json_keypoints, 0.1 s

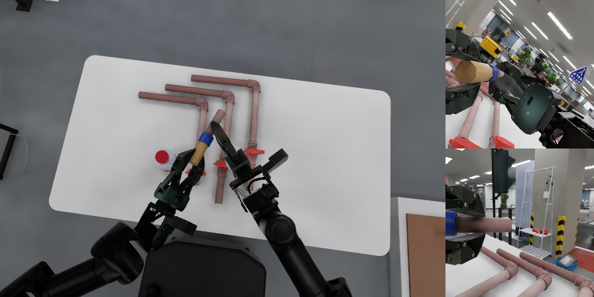R 584 15 191, 77 60 -22, -15 -16 -98, 25. L 493 51 198, 93 -35 -8, -29 -61 -74, 32. Camera 358 -42 964, 20 3 -98, 14 -99 0
{"right": {"points": [491.6, -57.3, 216.8, 587.1, 18.7, 212.7, 580.4, 11.2, 168.4]}, "left": {"points": [381.0, 92.4, 207.3, 485.5, 34.9, 178.6, 500.6, 66.5, 216.7]}}

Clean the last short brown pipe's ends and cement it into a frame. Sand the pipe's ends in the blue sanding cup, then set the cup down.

{"right": {"points": [489.1, -55.0, 216.6, 581.8, 20.1, 200.2, 578.8, 16.9, 180.7]}, "left": {"points": [380.9, 92.8, 207.5, 490.0, 43.9, 193.1, 496.8, 60.6, 201.8]}}
